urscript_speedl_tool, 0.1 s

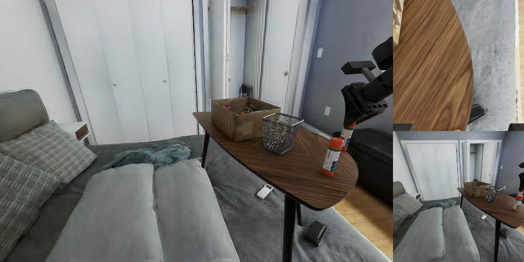R 482 222 543, -18 77 61, 96 0 27, 24. Camera 316, -1 40 92, 100 2 0

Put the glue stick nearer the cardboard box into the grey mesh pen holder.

speedl(in_tool([0.079, -0.012, -0.140, 0.03, -0.12, 0.03]), a=5)
rq_move(208)
